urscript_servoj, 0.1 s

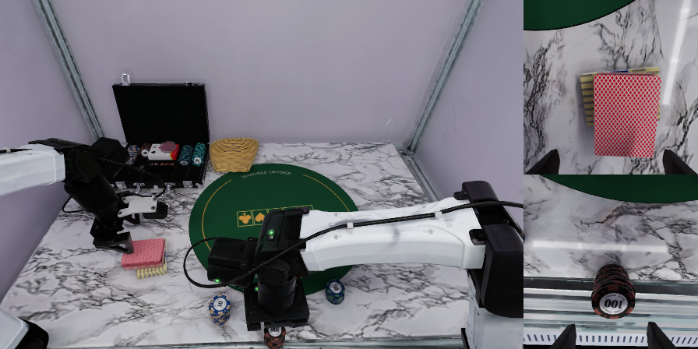R joints 79 113 92 -69 0 73, 71 -34 79, 0 -1 -100, 9 -100 1, 51. L joints -17 87 62 -59 11 65, 257 290 90, 6 -20 -98, -99 -14 -3, 78. Camera -160 -6 637, 76 0 -65, 0 -100 1
servoj([1.3799, 1.9773, 1.6046, -1.2124, -0.0044, 1.2813]) # right
rq_move(117) # right
servoj([-0.2932, 1.5119, 1.0776, -1.0311, 0.1904, 1.1353]) # left
rq_move(45) # left

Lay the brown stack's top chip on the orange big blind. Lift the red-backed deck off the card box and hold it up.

rq_move(118) # right
servoj([-0.3016, 1.5213, 1.1073, -1.1017, 0.1793, 1.1460]) # left
rq_move(46) # left
